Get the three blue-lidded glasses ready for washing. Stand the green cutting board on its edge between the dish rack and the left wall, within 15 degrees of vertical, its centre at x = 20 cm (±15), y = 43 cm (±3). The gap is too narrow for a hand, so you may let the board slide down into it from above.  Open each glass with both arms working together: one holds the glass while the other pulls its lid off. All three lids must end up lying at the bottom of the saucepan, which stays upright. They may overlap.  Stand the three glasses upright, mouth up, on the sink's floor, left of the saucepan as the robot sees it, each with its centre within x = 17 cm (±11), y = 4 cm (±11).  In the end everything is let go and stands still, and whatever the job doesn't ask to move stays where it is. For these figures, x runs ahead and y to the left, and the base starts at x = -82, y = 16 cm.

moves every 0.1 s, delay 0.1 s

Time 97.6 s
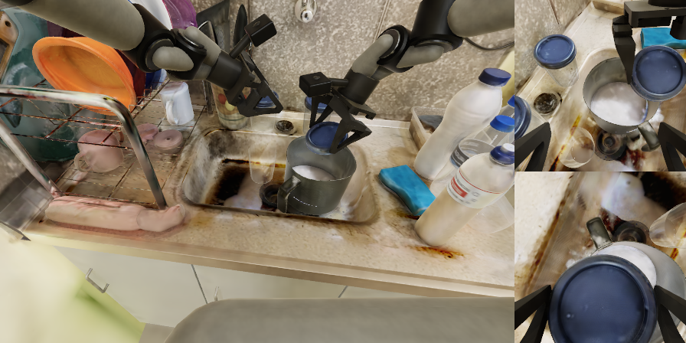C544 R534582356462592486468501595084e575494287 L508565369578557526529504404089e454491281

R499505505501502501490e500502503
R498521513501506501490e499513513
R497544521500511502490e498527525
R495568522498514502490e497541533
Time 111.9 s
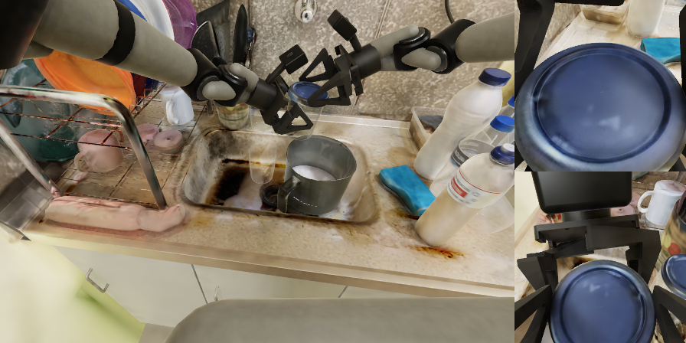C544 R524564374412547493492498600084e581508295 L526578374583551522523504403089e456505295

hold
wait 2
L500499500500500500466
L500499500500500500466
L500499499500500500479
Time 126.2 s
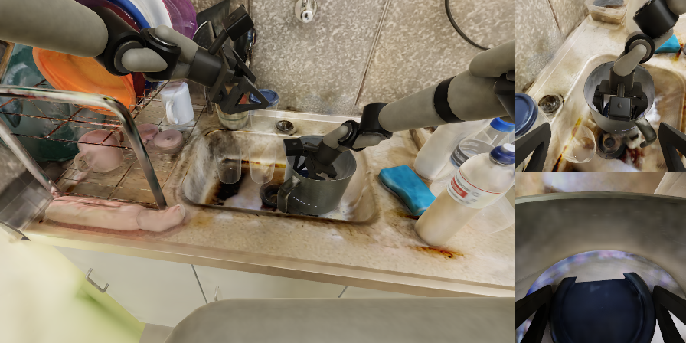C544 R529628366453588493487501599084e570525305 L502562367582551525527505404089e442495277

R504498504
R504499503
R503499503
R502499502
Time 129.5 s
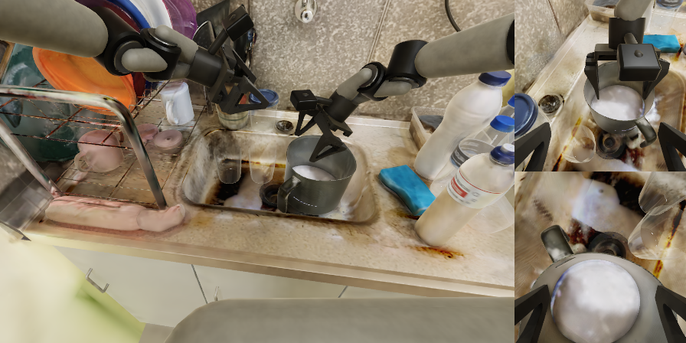C544 R528596365450586490473496596089e578509297 L502562367582551525527505404089e442495277

hold
R495499502500502502500e501502501
R484498511500507508500e504509504
R473494525501515517500e508519508
R470492538501523523500e511527510
R480492545499528524500e514533509
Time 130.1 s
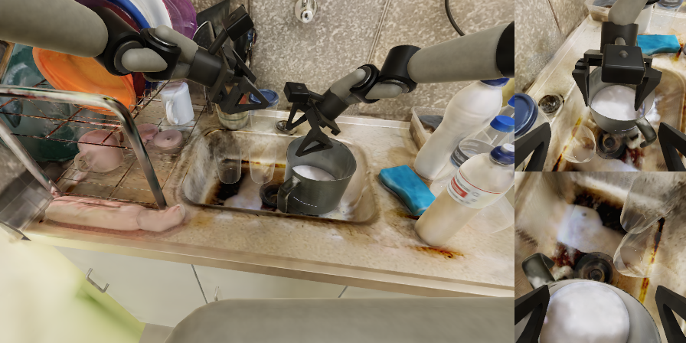C544 R517593373433574500490491599089e580515299 L502562367582551525527505404089e442495277

R492493548497530524500e515536507
R507497548495531522500e515536505
R518502542494529519500e514533502
R522505533495524514500e511526500
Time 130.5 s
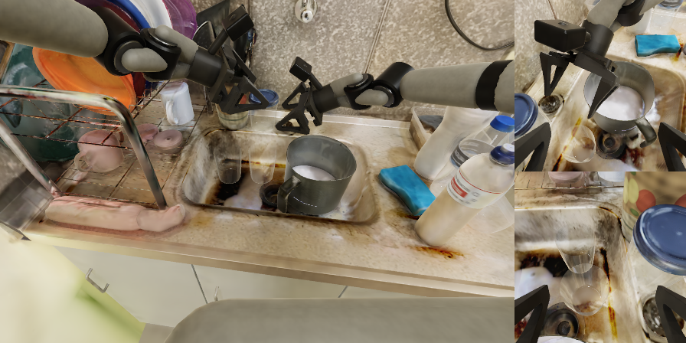C544 R516590392418550528532499595089e585527302 L502562367582551525527505404089e442495277

R518506520496515508500e507516499
R508502509498507504500e503507500
R504499505499503501500
R503497504
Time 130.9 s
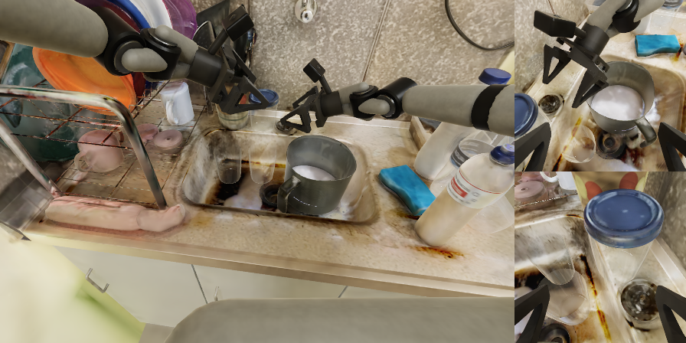C544 R520592396419546535542506590089e587533302 L502562367582551525527505404089e442495277

R502496504
R502496504
R502496504
R502497503
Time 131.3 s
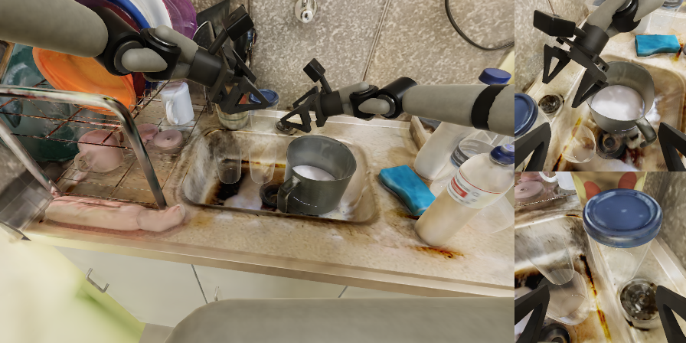C544 R520592396419546535543506590089e587533302 L502562367582551525527505404089e442495277

R503498502
R502499502
R501499501
hold
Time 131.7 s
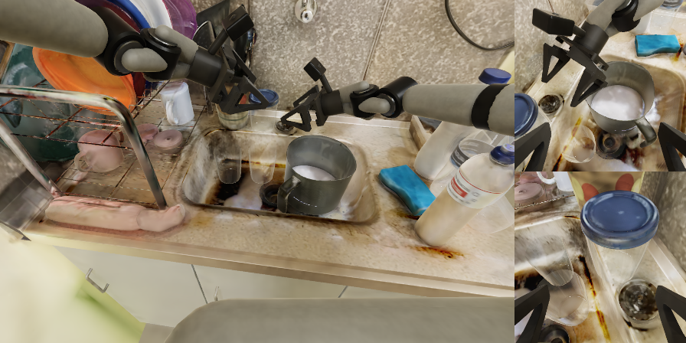C544 R520592397419546536543506590089e586533302 L502562367582551525527505404089e442495277

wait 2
R495497505501500500500e496501503
R484494517503499500500e483504510
R471491528505498499500e468508518
R456492528504497499500e456510521
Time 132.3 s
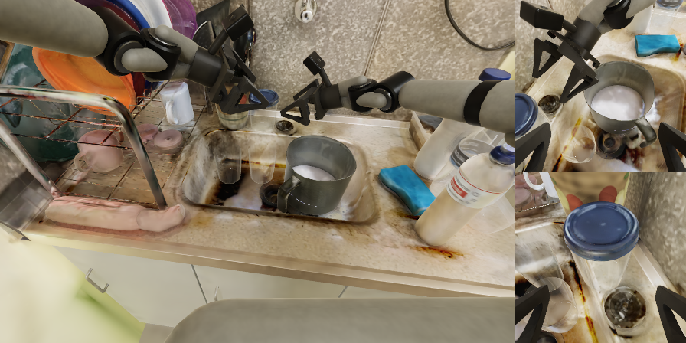C544 R518588405420545541546501589089e580534305 L502562367582551525527505404089e442495277

R451498520502496500500e453509519
R456505511499497500500e457507514
R470507504e471505508
R484505498e488502503
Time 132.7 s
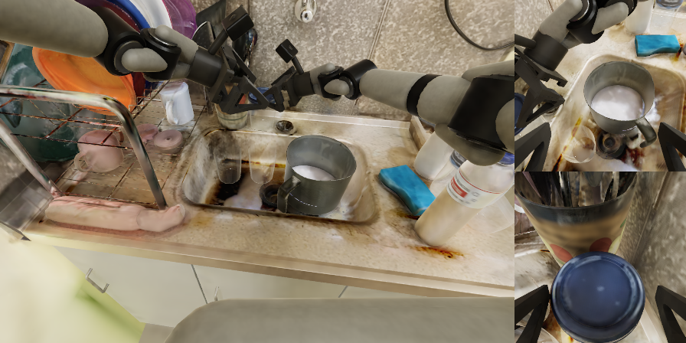C544 R502587413420544540544499590089e566536311 L502562367582551525527505404089e442495277

R495504497
R502505498
R501505497
R500504497
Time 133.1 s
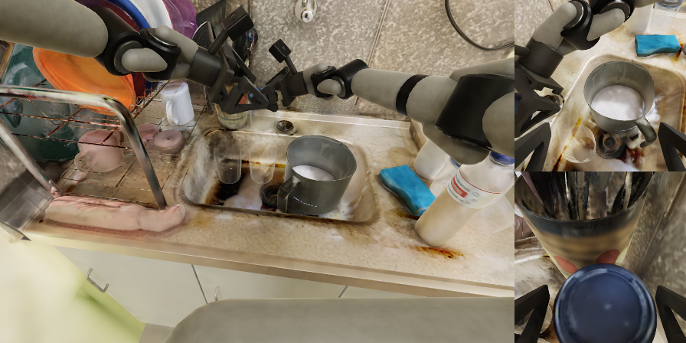C544 R501587412419544540544500590089e564537311 L502562367582551525527505404089e442495277

R500503497
R500502498
hold
hold
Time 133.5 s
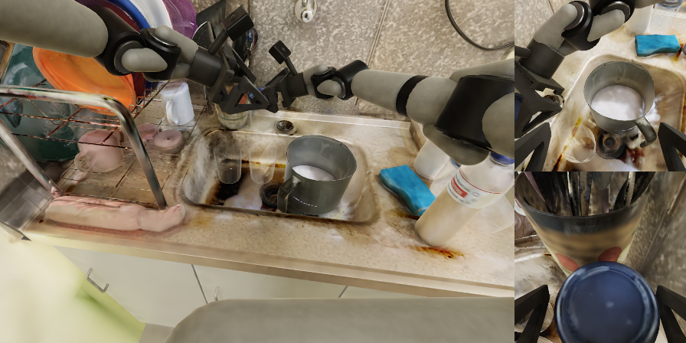C544 R501588412419544539543500590089e564537311 L502562367582551525527505404089e442495277

hold
R499500499500499500479
R499500499500500500479
R500500500500500500487
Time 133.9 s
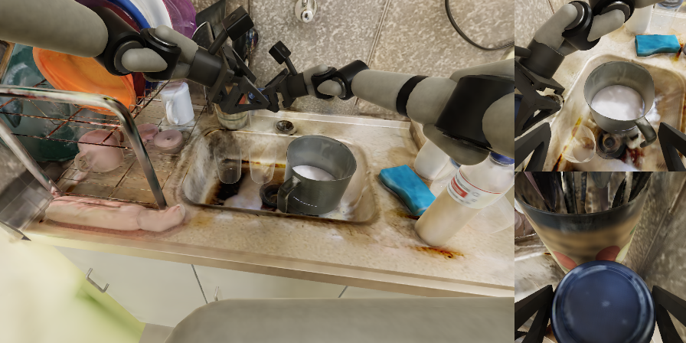C544 R501588412419544538543500590082e564537311 L502562367582551525527505404089e442495277

R500499500500500500487
R499499500500500500487
hold
hold
R505489497
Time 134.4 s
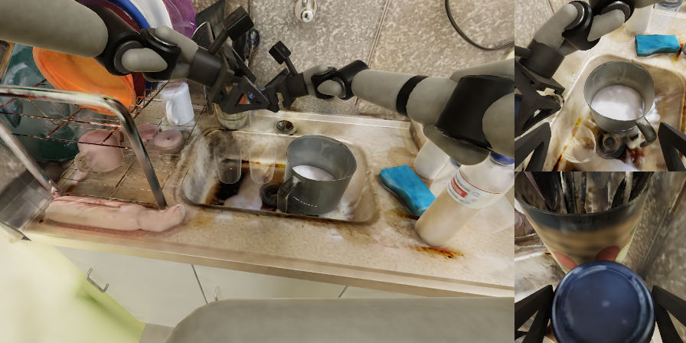C544 R501588411419544538543500590082e566536310 L502562367582551525527505404089e442495277

R508478493
R511471491
R513464495
R513463496
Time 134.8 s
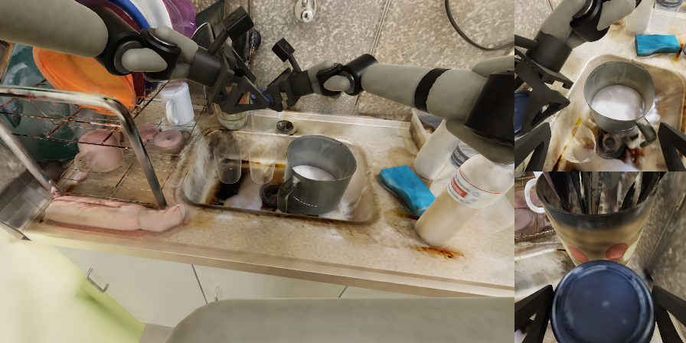C544 R504582407419546536542502591082e572533309 L502562367582551525527505404089e442495277

R511465494
R506477497
R503487501
R501494502
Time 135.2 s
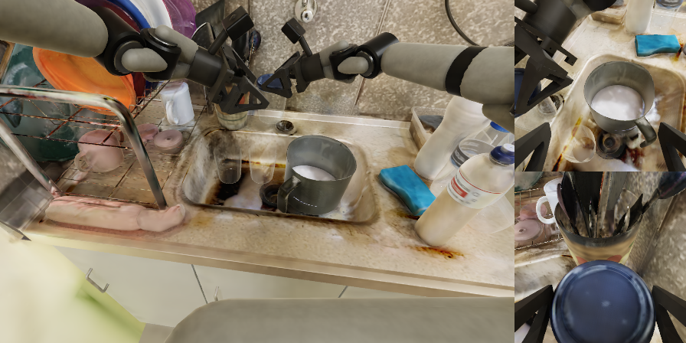C544 R507574405419545537542501591082e577528306 L502562367582551525527505404089e442495277

R499495501
R498494501
R498494501
R498495501
R499496501
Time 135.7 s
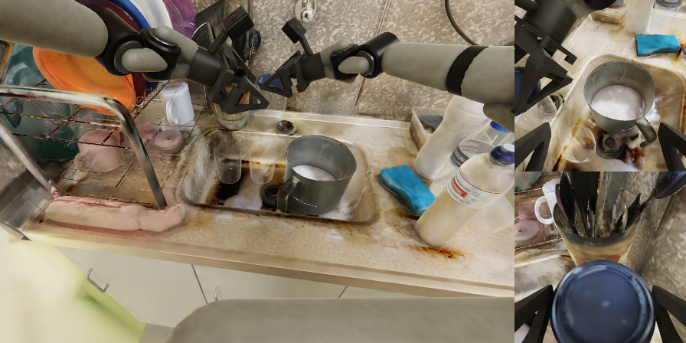C544 R507574406419545538543501590082e577528306 L502562367582551525527505404089e442495277

R500496501
R500497500
R500498500
hold
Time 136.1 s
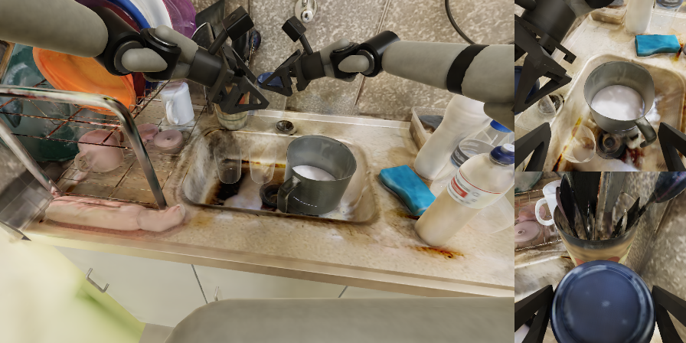C544 R507573406419545538543500590082e578527306 L502562367582551525527505404089e442495277

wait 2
R502498497500498501490e503499499
R506494488501493503490e511499495
R514490475501486505490e522498490
R524488463502481506490e529497485
R532489455502478505490e533496481
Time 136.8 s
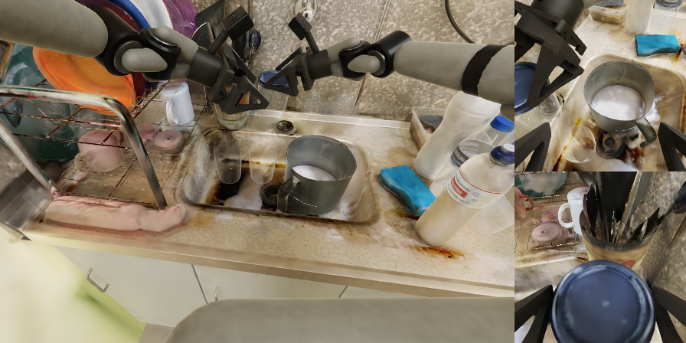C544 R510569397411539524526500597082e584526303 L502562367582551525527505404089e442495277

R534490449502477504490e532495479
R532492449502479503490e528495479
R528494457502483502490e522495482
R519498472500489501490e514497488
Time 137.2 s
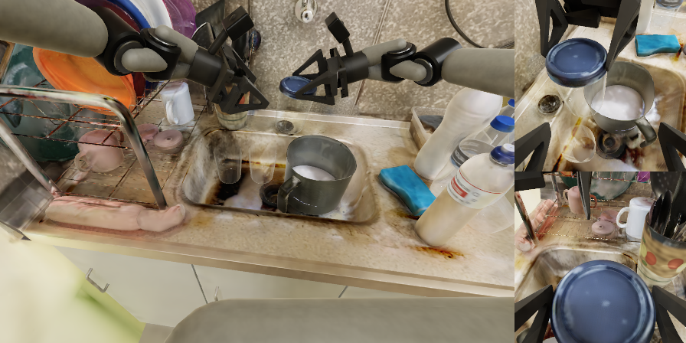C544 R522565377406534498497498600082e595525296 L502562367582551525527505404089e442495277

R509500488499495501490e506499495
R501500495
R498500497
R499500497
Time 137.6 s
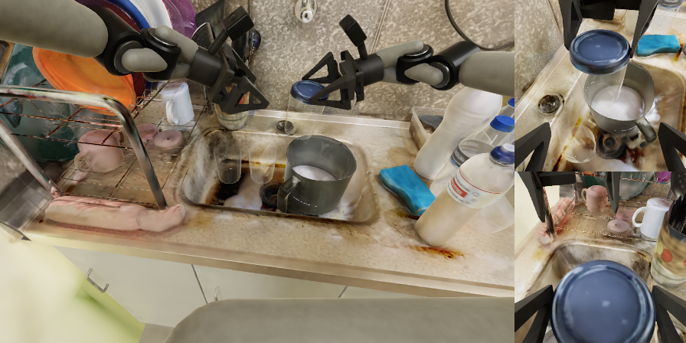C544 R525565375406534495494498600082e597524294 L502562367582551525527505404089e442495277

R499500497
R499500497
R499501498
hold
hold
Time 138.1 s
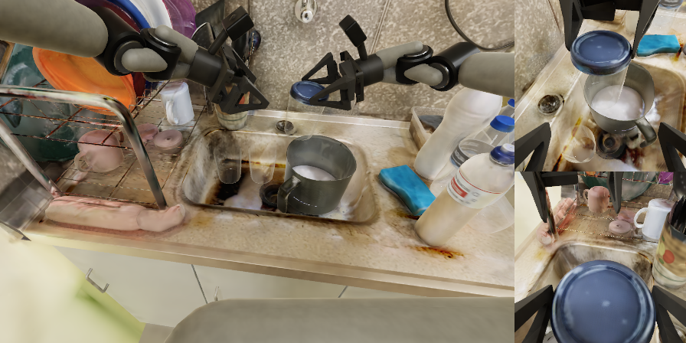C544 R525565374406533494493498600082e597524294 L502562367582551525527505404089e442496278

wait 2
L514510507500500501500e507505512
L548532520e521520537
L581550525e535535555
L579549510497503500500e533534546
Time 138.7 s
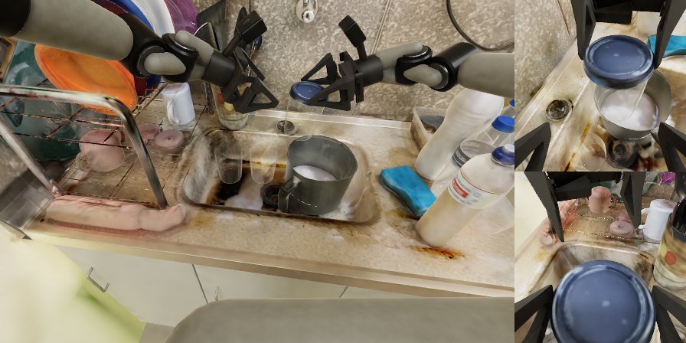C544 R525565374406533493492498600082e597524294 L515570376581551529529508405089e447500286

L542528499497503500500e517518522
L505507502
R501498501 L494497506
R500498501 L498498503
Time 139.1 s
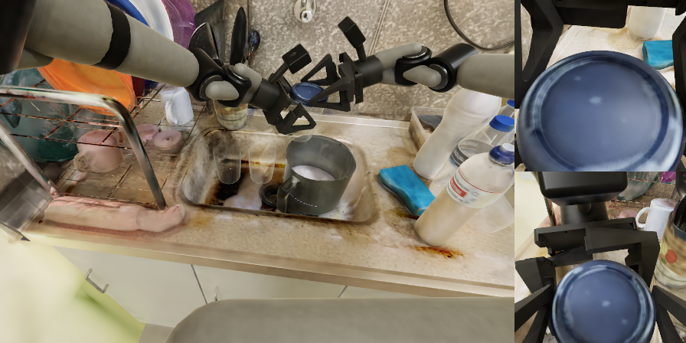C544 R525565374406533493492499600082e597525294 L527578374583551524526504403090e453507295

R501498501 L499498502
R500498501 L500498502
R500498501 L500498502
R500498501 L500498501
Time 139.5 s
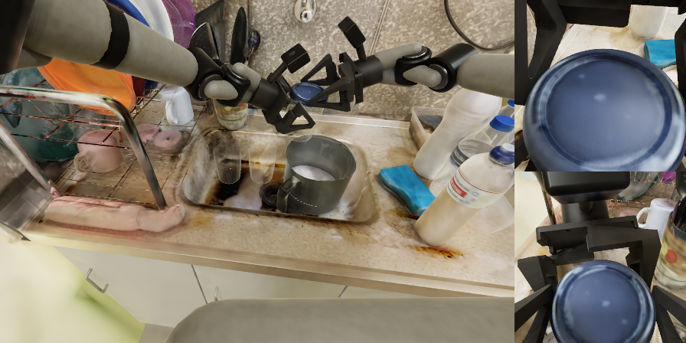C544 R525565374406533493492499600082e597525294 L527578375582551524526505404090e452507295

R500498500
R500498500
R500498501
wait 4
L500499500500500500465
L500499500500500500465
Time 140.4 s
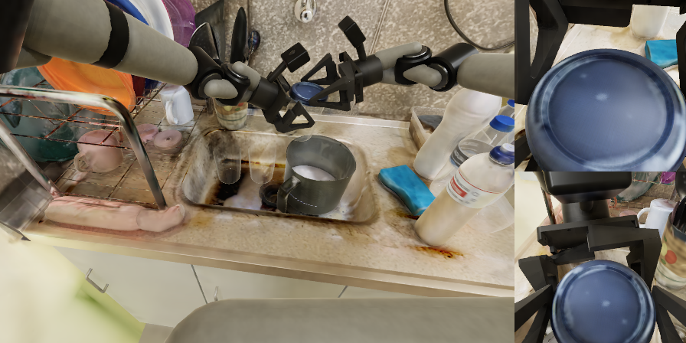C544 R525565374406533493492498600082e597524294 L527578375582551525526505404076e453507294

L500499500500500500479
L500499500500500500481
L500499500500500500481
L500500500500500500481
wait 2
R501497500
R501493500
R501488500
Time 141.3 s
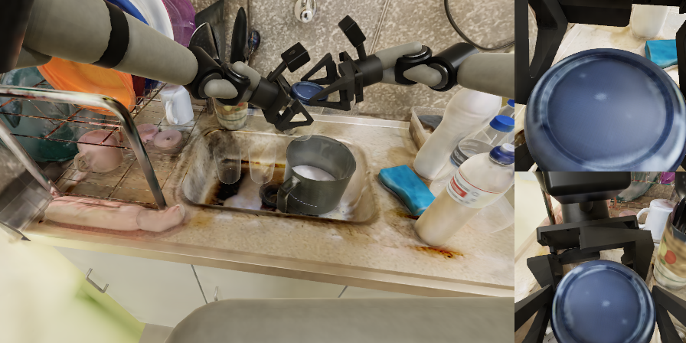C544 R525565374406533493492499600082e597524294 L527577375582551525526505404075e453507294

R501485499
R501486499
R500487498
R499489498 L499502499
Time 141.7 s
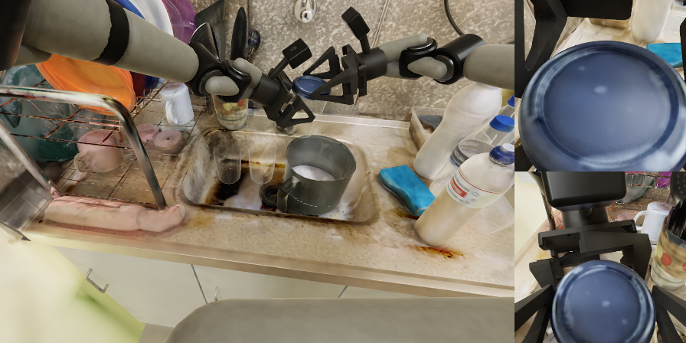C544 R525559375406533494493497600082e597522293 L527577375582551525526506404075e453506294

R500496497
R502500497 L501498500
R502499497 L501497500
R501498497 L500497501
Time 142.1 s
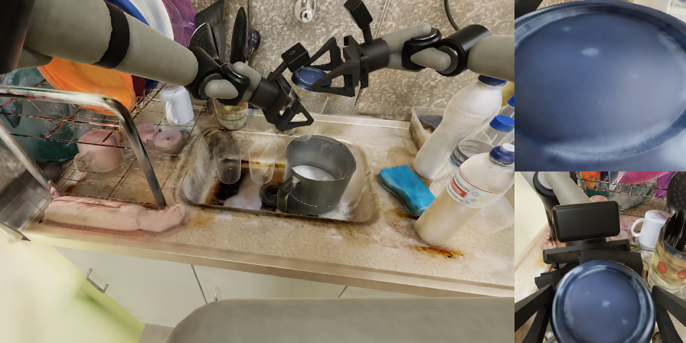C544 R525557375406533494493497600082e597521293 L527578375582551525526505404075e453507295

R501499497 L500498500
R500501497
R501503497 L501498500
R500503497 L501498500
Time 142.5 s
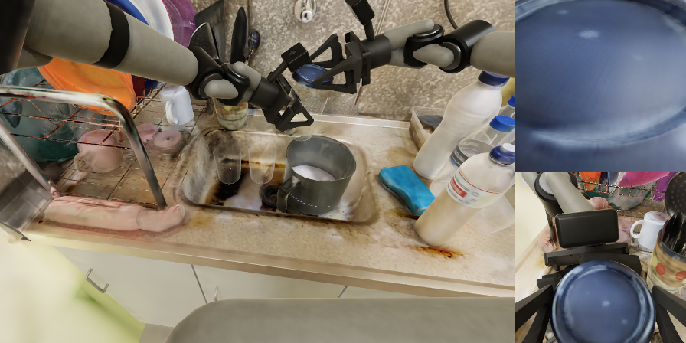C544 R525556375406533494492497600082e598520292 L527577375582551525526505404075e453507295

R500503497
R500503497
R501503498
R501503499
R500502499
hold
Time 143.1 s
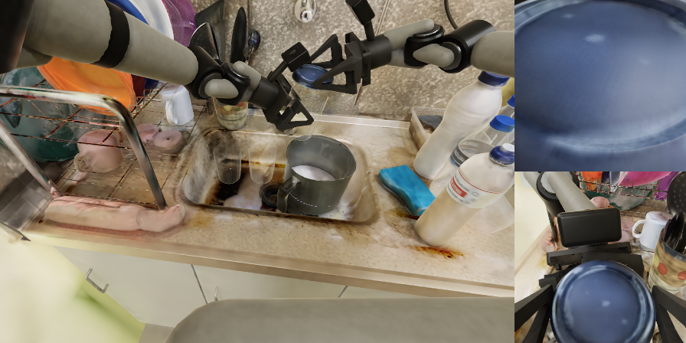C544 R525556374406533493492497600082e598520292 L527577375582551525526505404075e452506294

hold
L499500500500498500490e499498499
L495500498500495499490e496496496
L489502496500489499490e492494492
L483504493500485498490e488492489
L478504491499481498490e487490486
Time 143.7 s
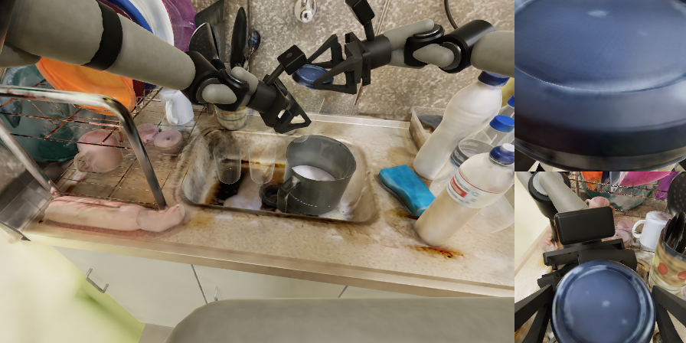C544 R525556374406533493492497600082e598520292 L523579373578551535538505408075e450505292

L473504488499478498490e486488483
L469504485499477499490e485488482
L467505482498477500490e486489481
L466505481497477500490e487490482
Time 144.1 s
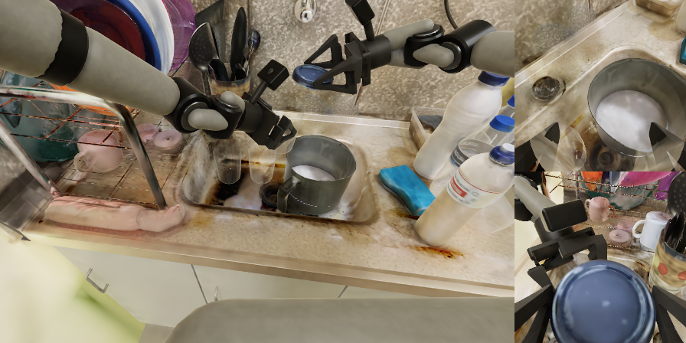C544 R525556374406533493492497600082e598520292 L511583367563552557566503425075e445501285

L470504481497480500490e489492484
L477503484498485500490e491494487
L486500490499490500490e495496492
L494498496500496500490e498498496
